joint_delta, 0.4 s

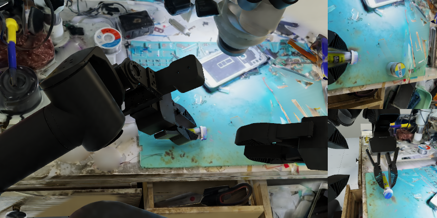R joints -67 -56 61 -83 -153 72 -22, 437 -113 163, 1 84 -54, 13 -54 -83, 44. L joints -40 19 -41 -105 -3 69 -53, 511 -24 30, 25 -62 -75, -93 -37 0, 19. Camera 0 10 872, 54 3 -84, 26 -96 14

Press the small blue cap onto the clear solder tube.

R487496518498505496515499 L495508492503527498523481
